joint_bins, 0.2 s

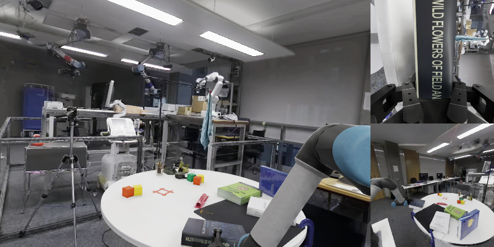R joints -139 -38 102 -161 -167 -6, 533 317 68, 65 -72 -23, 15 -17 97, 46. Camera 74 917 530, 74 -67 -6, -66 -75 7

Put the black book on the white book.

128 128 128 128 128 128 32
